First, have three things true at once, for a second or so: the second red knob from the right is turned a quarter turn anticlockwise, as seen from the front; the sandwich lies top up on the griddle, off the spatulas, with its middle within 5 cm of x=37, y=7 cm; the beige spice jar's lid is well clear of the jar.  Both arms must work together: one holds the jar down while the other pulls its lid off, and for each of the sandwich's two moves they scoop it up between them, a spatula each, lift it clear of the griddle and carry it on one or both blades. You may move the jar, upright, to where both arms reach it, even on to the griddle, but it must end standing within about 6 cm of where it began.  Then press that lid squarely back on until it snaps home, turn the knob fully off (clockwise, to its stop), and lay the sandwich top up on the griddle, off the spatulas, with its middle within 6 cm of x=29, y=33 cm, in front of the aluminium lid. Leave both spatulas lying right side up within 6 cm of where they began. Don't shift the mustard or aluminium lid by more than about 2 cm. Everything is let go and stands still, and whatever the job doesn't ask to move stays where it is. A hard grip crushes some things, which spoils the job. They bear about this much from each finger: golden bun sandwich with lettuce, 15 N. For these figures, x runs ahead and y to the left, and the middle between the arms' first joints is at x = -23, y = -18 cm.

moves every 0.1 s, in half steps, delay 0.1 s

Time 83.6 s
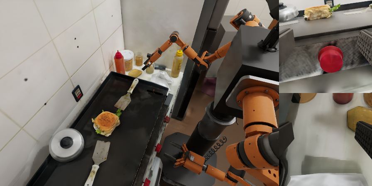C550 R504717497438578496512514598071e617696484 L534715336413504549549514586072e647665249

R465424389493450515500e452482499
R477438417494462513500e465486498
R490462450496478508500e478490500
R497486482499494503500e493498498
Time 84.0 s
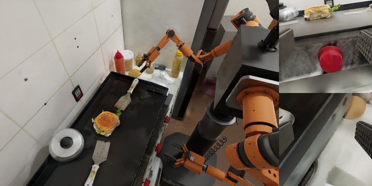C550 R497703475436571471476518596071e608693484 L534715336413504549549514586072e647665249

hold
hold
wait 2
R497500493501494502500e497498503
R488500468503480503500e488494509
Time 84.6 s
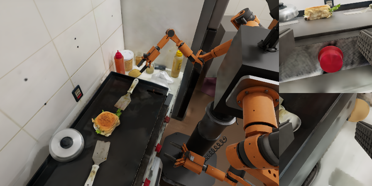C550 R497702473436571469474518595071e607692484 L534715336413504549549514586072e647665249

R479502439504466505500e478486515
R472502421504456509500e471482519
R474504414502448512500e466476523
R477506417502446512500e461472527
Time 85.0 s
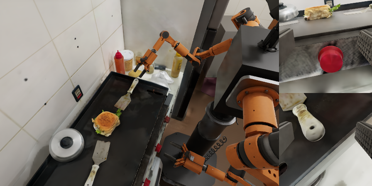C550 R493703459444569453446513583071e602689487 L534715336413504549549514586072e647665249

R479506427501450515500e459468528
R481504443499456515500e463468527
R483504459499464513500e465468526
R483502477500472511500e470470524
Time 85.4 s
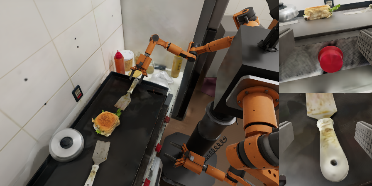C550 R488705443459563434416504555071e593682493 L534715336413504549549514586072e647665249

R485502489499482509500e477476517
R490500495500492504500e489488511
Re495494504
hold
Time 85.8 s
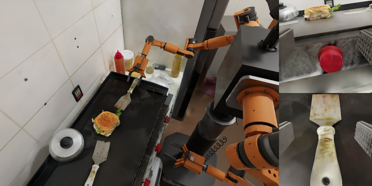C550 R486705441463561430412500547071e590679496 L534715336413504549549514586072e647665249

hold
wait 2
L488498513501502502500e494510507
L456492542504508505500e476540522
L415482576505516509500e452572537
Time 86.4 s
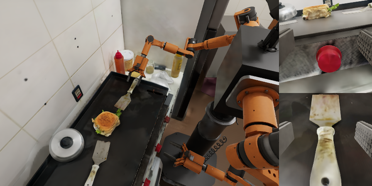C550 R486705441463561430412500547071e590678496 L533716339414504551551514585072e645667250

L385470598505520513500e429594554
L367460601505518513500e409600566
L360452595502514510500e400592569
L369448579499510509500e401576567
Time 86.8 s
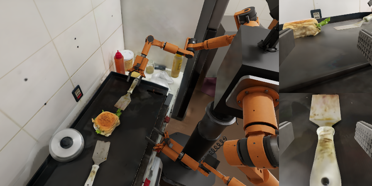C550 R486705441463561430412500547071e590678496 L508710359422496562561515578072e630685261

L393452557498506507500e418554554
L435466531498504505500e449530534
L476486509e481510513
L494498502
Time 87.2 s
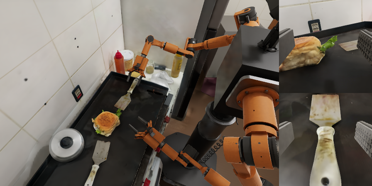C550 R486705441463561430412500547071e590678496 L489701370425492566564518575072e615696271

hold
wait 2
L497502503e496502501
L490504512497504499500e477508496
L478504527496510495500e450514487
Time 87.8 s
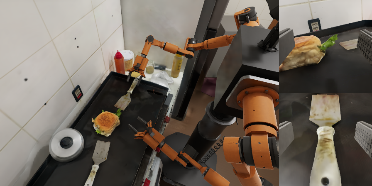C550 R486705441463561430412500547071e590678496 L488702370425494566564519574072e613697271

L468504540493516494500e423518482
L461502549491522493500e400518478
L458502554486524492500e379514475
L458502554480528492500e363506470
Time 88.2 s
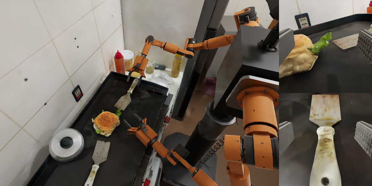C550 R486705441463561430412500547071e590678496 L481703379434502575574518564072e596699267

L456504548470530500500e345492468
L459498539472530493500e338476467
L459500522464532496500e335460465
L461498500461530498500e337440465
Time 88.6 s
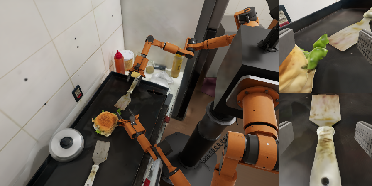C550 R486705441463561430412500547071e590678496 L471705389456526586589527537072e559694259

L464494477458526496500e346424464
L464490454454524498500e356408464
L463482430452522499500e373396462
L465476413452518499500e392390462
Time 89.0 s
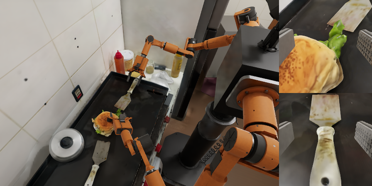C550 R486705441463561430412500547071e590678496 L464704379473556579594532509072e530677251

L469468400456512497500e411388463
L475462394459508498500e432392461
L480460394463506499500e449400466
L485458403468504499500e465412468
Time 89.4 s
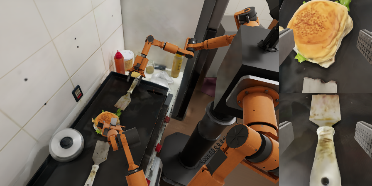C550 R486705441463561430412500547071e590678496 L459697357480578559595530492072e513655244

L491462418474504499500e476428475
L494470438483502500500e487448481
L497482465491500499500e493470488
L500494487e497490497
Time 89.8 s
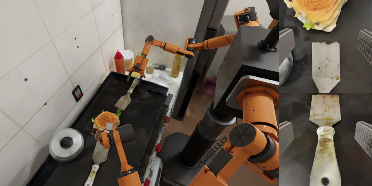C550 R486705441463561430412500547071e590678496 L458691344482586548595528487072e509643240

hold
hold
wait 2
L493508494496498500500e496502508
L476530475484496497500e484504525
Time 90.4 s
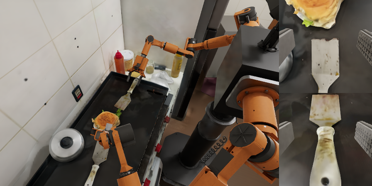C550 R486705441463561430412500547071e590678496 L458691343482586547595527486072e508642240

L461552453467494493500e470504550
L455560436456490491500e458502571
L455550425449490489500e454496583
L463530418444490487500e451486593
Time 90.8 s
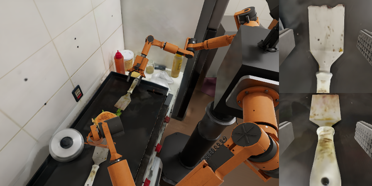C550 R486705441463561430412500547071e590678496 L450703330486597520598517486072e502642251

L472504421444490487500e456478593
L483482432449492489500e463474584
L492472450461494493500e474476567
L496476472477496496500e485486540
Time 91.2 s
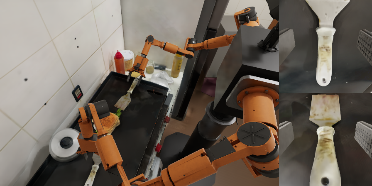C550 R486705441463561430412500547071e590678496 L445702312496597477599502490072e493638269

L496490491491498499500e494494517
hold
hold
hold
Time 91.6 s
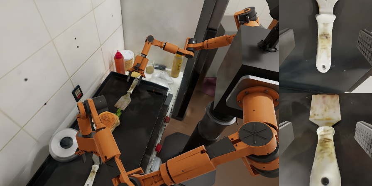C550 R486705441463561430412500547071e590678496 L445701311497596473600501491072e492637273

hold
R498508494500500500496 L500510500500502500495
R494516489 L500522500500502500495
R491520488500500500491 L499526498500500500490
R491522486500500500493 L499528498500502500493
R493522486500500500492 L499526498500502500491
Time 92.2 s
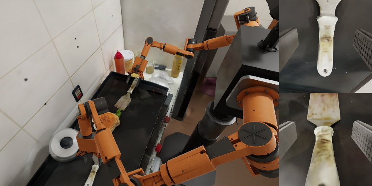C550 R484708440462561430412500548064e589679494 L444704311496596473599501490063e492639273

R493520488500500500495 L499526498500500500495
R493522488500502500494 L499528498500500500494e509526507
R493522488 L500528500e509526507
R497512493 L503516501
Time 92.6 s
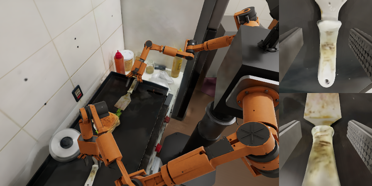C550 R482713437462561431413500549055e589680492 L444711310496596473599501489054e494643273

R497510493 L502514499
R494516489 L500520500
R496514491 L500516500
R497512493 L500514500
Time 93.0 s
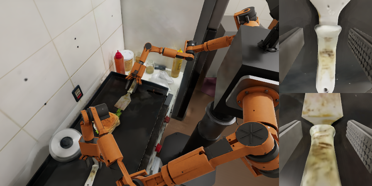C550 R481716435462561431413500549054e589680490 L444714310496596473599501489054e495645273

R495514493 L500516500
R495512493 L500516500
R498506494 L500510500
hold
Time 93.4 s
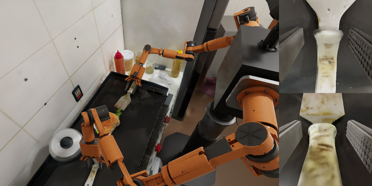C550 R481718434462561431413500549054e589680489 L444717310496596473599501489054e495646273

Le502508506
R500500500500500500460 L500500500500500500460e502508506
R501500502500500500460 L501500502500500500460
R502500499500500500460 L500500500499500498460
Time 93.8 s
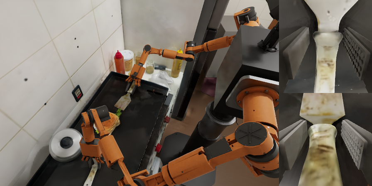C550 R481718434462561431413500549038e588680489 L443717311495596474599502489038e495647274

R500500500500500500467 L500500500500500500465
R500502500500500500467 L500500500500500500465
R500500500500500500467 L500500500500500500465
R500490500504500499490 L501490502494500500490
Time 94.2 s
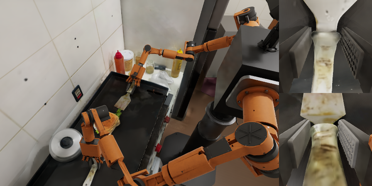C550 R481718434461561431413500549034e588680489 L443717311496596473599501489035e495647275

R499482498509500495490 L501482502489500500490
R497480499511498494490 L500480504488500502490
R497478497511498496490 L500478504488500502490
R499478496511500496490 L500478504488500502490
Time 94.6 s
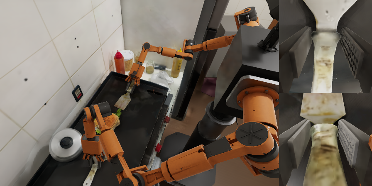C550 R480715434464567435413500548034e585677490 L445715311496594466599500489035e494646279

R499478496511500494490 L499480503488500502490e499506532
R499488498506500498490 L499490503e501510521
R497494499
hold
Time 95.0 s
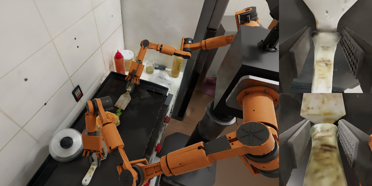C550 R481712433466572439412500548034e582675490 L444712312495591460599501489035e494646284

hold
hold
R495498491 L503502503
R487498481 L505504507500496500490
R485498478501500497490 L503504507500494500490
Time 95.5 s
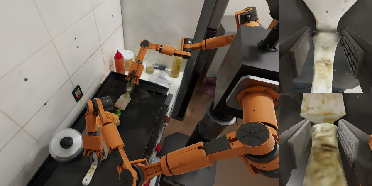C550 R480712432466572439412499548034e582674489 L445712312495591460599501489035e494646284

R487496477 L504504509500496500490
R485494478 L505506509500496500490
R485498478 L504504509500494500490
R485498478 L503504507500494500490e504512518
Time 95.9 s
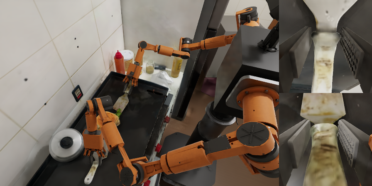C550 R476712427467572440412500548034e578672485 L446713314497591460600501494035e494647287

R487498477 L504506509500496500490e506514517
R489496481e488494473 L504504516
R492498484502500499490e489496472 L504502522500498500490
R494498485 L503502525
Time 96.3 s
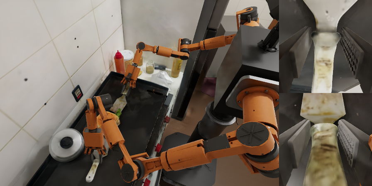C550 R474711423467573440412500548034e576670481 L446713317498591460600501496035e494648290

R494498489 L501500525
R495500491 L499500526
R496500491 L500500528
R496500489 L502498527
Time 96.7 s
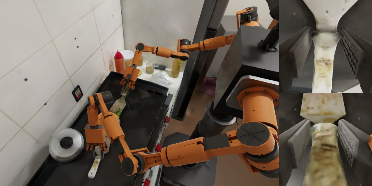C550 R473711421467573440412500548034e574669479 L447714322499591459600500497035e494648296

R495500491 L502500527
R495498491 L502500527
R494498489e495498481 L502500527
R494500489e497498480 L500500528
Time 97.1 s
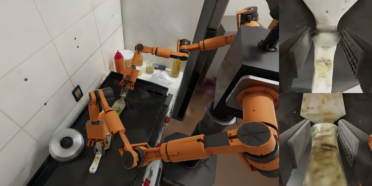C550 R472711419467573440413500548034e574669478 L447714326499591459600501498035e494647300

R496500489 L500500528
R496500491 L502500527
R496502489 L502500527
R497512493 L500498522e506504528
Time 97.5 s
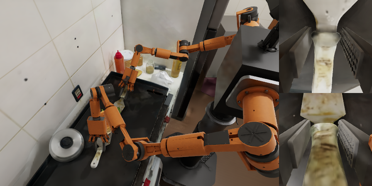C550 R471712417467573440413501549034e573668475 L447714333499591459600500497035e495646306

R500522496 L499498515e506506521
R500514487 L501500515
R500506477 L500500513
R500502472 L500500513
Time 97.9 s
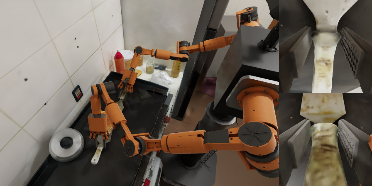C550 R470714414466573440413500549034e573669473 L447714336499591459600500497035e495647310

R500500472 L500500511
R499500475 L500500511
R499500475 L500500511
R501500485 L500498506
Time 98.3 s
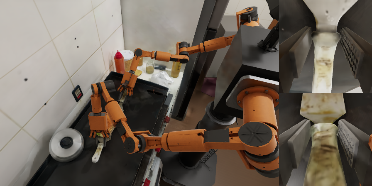C550 R470714410467573440413500549034e572668470 L447714338499591459600500498035e496646312

R502488493 L501488502
R500478496498500501490 L501480502502500499490
R499476498 L498476501
R500474500498500501490 L498476501504500500490
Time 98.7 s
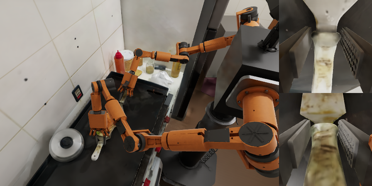C550 R470711408467573440413501549034e572668469 L447711339498592460600501497035e495645312

R500474500497500503490e500500494 L500476500
R500474500e500500494 L499476498
R500474500 L500474500502500499490
R499474498498498501490 L500474500
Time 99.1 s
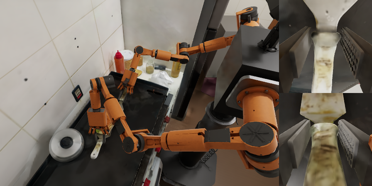C550 R471707408466572439413500549034e572668469 L447707340498592462600500496035e494643311

R500484500 L500486500
R500496500
hold
hold
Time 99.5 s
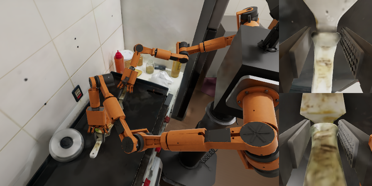C550 R471704408466571438412500548034e572667469 L447704340498593462600500496035e494642310

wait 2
R501498487 L500500487
R504500475498502501490 L500500477
R504502471 L498502473500502500490
R504502475 L500502477
R504502475500502500490 L500502477
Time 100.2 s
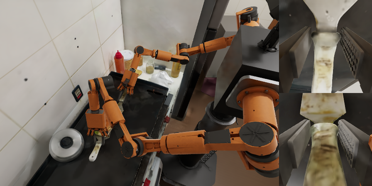C550 R471704403466570438413501549034e572668467 L447704335498593463600500496035e494643306

R503502473 L499500475
R504502471 L498500473500502500490
R505500473498502501490 L499502475
R505500474 L500502477500502500490
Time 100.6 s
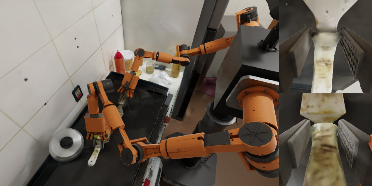C550 R471704398465570438413500550034e573669464 L447704330498593463600500495035e493645301

R504502475 L499500475
R503502473500502500490 L499500475
R505502473 L499502475500502500490
R505502473 L499502475
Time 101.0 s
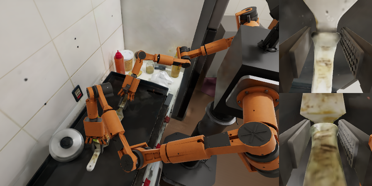C550 R472705392464570438414501551034e574670460 L447704324497593463600500493035e494646296

R503502473500502500490 L501500474500502500490
R503500473 L501500474
R505502473498502501490e504504499 L499502475
R505502473e503504501 L499502475500502500490
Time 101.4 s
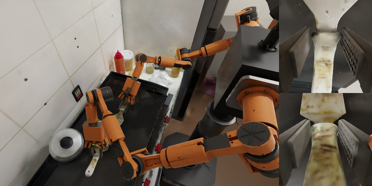C550 R473705386463569439415501552034e574671458 L447704319497593463600501493035e494647291

R504502475 L499500475
R503500473500502500490 L499502475500502500490
R503500473 L499502475
R503502473501502502490 L499500475500502500490
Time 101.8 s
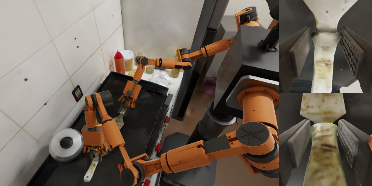C550 R474705381462569439415500553034e575671456 L447704314496593463600500491035e494648286

R505502473 L499500475
R505502473498502501490 L499500475
R505502473e498500501 L499500475500502500490
R505502474e496496501 L499502475
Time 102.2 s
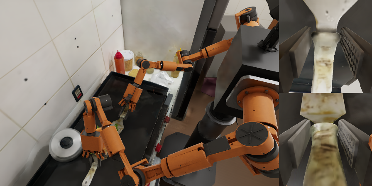C550 R475705374460568439417501555034e576672453 L447704308496593463599500490035e495648280

R502500476 L499502475
R503500473500502500490 L499500475500502500490
R505500473 L499500475
R505502473500502500490 L499502475
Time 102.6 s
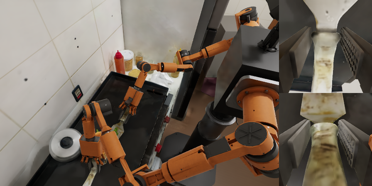C550 R475705369460568439417500555034e575671452 L447704303496593463599500489035e496648276

R503502473 L499502475500502500490
R503502473498502501490e497498499 L499500475
R503502473e497498503 L499500475
R504500475 L499500475500502500490
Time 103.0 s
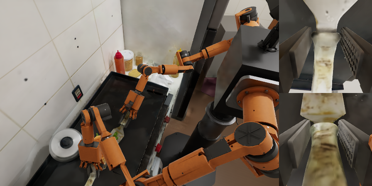C550 R476706363458568439418500557034e576671449 L447705297495593463599500488035e497648270

R503500473500502500490 L500500477
R503502473 L500502477
R505502473501502502490 L499502475500502500490
R505502473 L499502475
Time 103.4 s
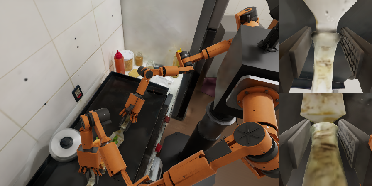C550 R476706358457568440418500558034e575670447 L447705292495593463599500486035e498648266

R503502473498502501490e497496497 L499502475500502500490
R504508475e496496500 L500508477
R503514480 L500512478500502500490
R501518485 L501518485
